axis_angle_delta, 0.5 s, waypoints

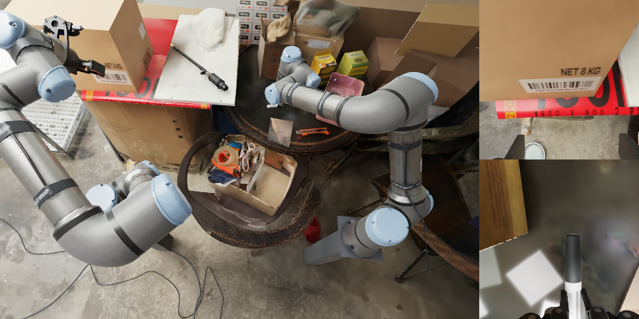R 623 -145 42, -1 0 -100, -97 -24 1, 15. L 368 534 438, 48 1 -88, -1 -100 -2, 88. Camera -222 11 1081, 44 2 -90, 8 -100 2

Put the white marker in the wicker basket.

right position: 0.0 -0.1 -2.2; gripper: 3.4
